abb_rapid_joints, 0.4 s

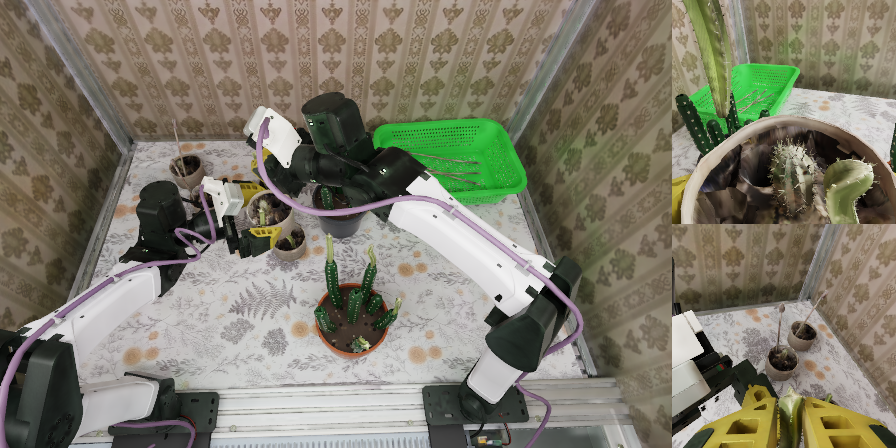R joints 45 99 104 -29 -14 -20, 334 93 369, 46 79 -40, 89 -39 23, 11. L joints -12 75 39 25 58 10, 307 92 254, 33 -94 -10, -94 -33 0, 82. Camera -91 -12 840, 54 -3 -84, -3 -100 2
T_ROB_R: MoveAbsJ [45.1,99.0,103.8,-28.6,-13.7,-20.4], vmax, fine, tool0;
T_ROB_R: g_MoveTo 10.6;
T_ROB_L: MoveAbsJ [-12.3,75.4,39.3,25.2,57.7,10.0], vmax, fine, tool0;
T_ROB_L: g_MoveTo 82.0;

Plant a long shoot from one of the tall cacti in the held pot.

T_ROB_R: MoveAbsJ [46.2,95.5,96.4,-24.1,-11.2,-18.1], vmax, fine, tool0;
T_ROB_R: g_MoveTo 6.5;
T_ROB_L: g_MoveTo 71.1;
